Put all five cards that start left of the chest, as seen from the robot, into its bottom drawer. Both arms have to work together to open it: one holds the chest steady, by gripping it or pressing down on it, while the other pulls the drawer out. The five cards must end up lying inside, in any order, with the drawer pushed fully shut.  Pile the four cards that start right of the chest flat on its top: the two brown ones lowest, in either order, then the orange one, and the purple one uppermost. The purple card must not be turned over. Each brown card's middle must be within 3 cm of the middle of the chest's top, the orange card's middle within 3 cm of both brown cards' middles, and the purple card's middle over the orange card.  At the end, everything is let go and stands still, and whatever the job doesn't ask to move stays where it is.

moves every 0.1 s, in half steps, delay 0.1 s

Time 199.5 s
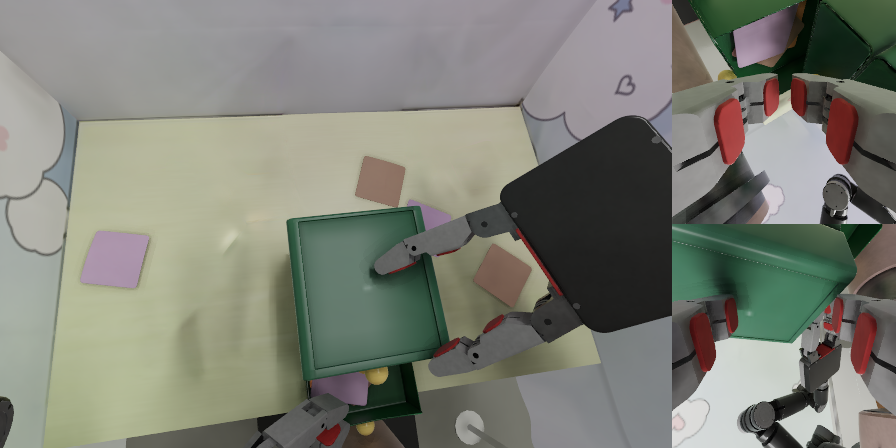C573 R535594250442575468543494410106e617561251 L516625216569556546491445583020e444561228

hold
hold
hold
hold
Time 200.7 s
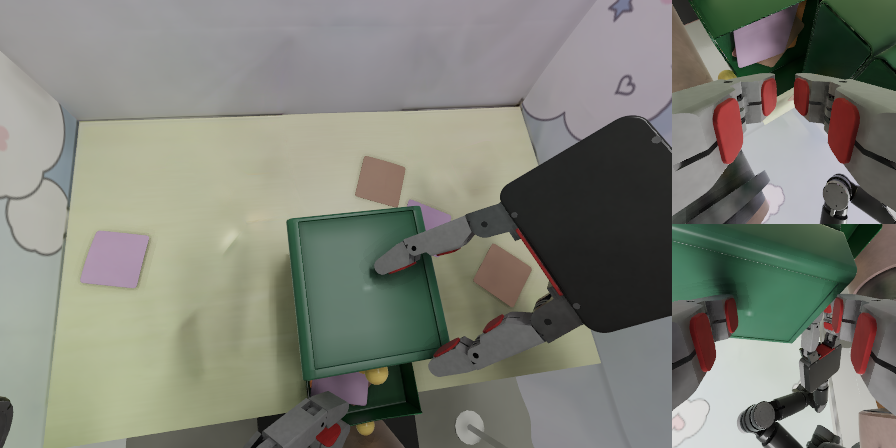C573 R535594250442575468543494410106e617561251 L516625216569556546491444583023e444561228

hold
hold
hold
hold
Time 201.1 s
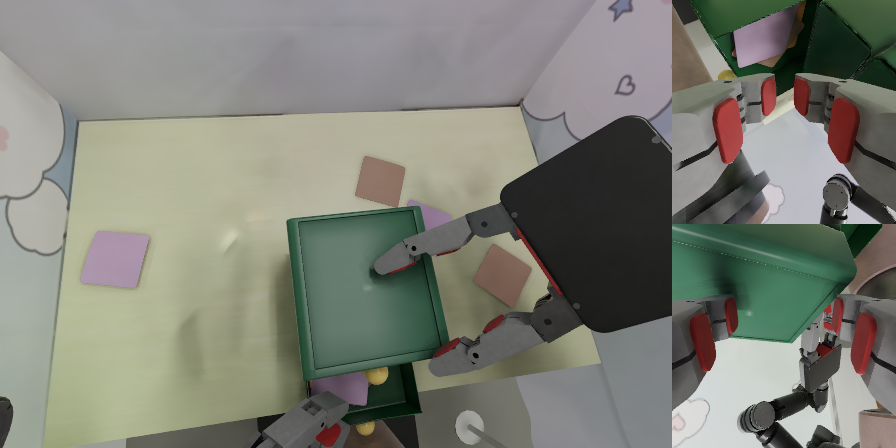C573 R535594250442575468543494410106e617561251 L516625216569556546491444583024e444561228

hold
hold
hold
hold
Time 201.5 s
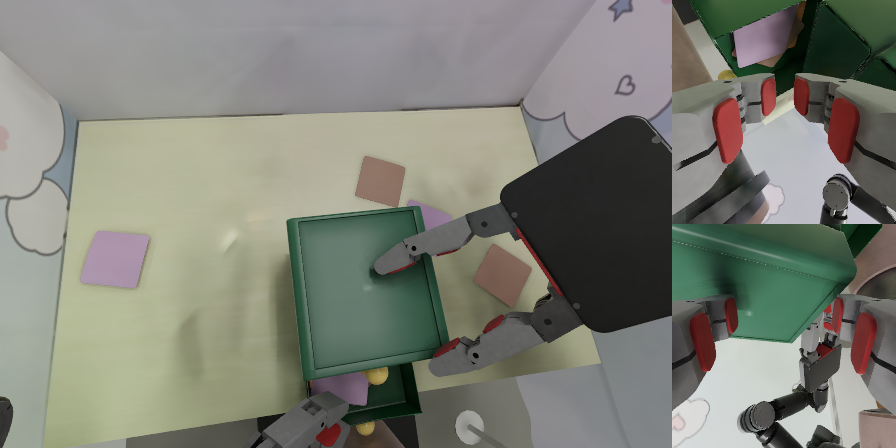C573 R535594250442575468543494410106e617561251 L516625216569556546491444583024e444561228

hold
hold
hold
hold
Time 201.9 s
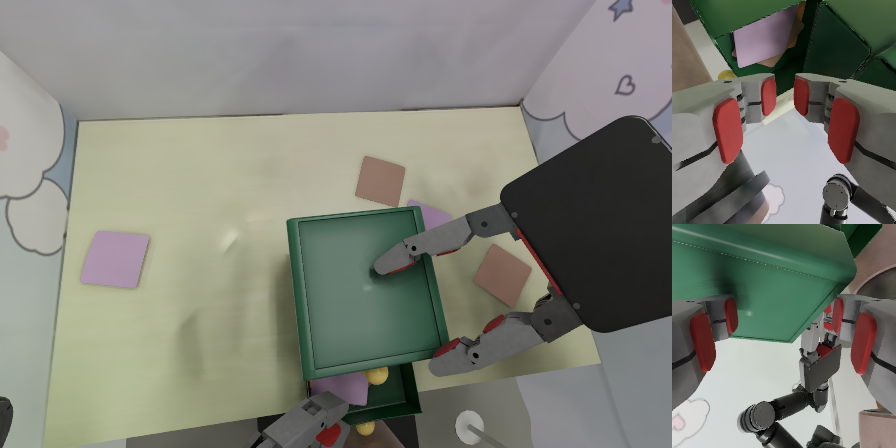C573 R535594250442575468543494410106e617561251 L516625216569556546491444583024e444561228

hold
hold
hold
hold
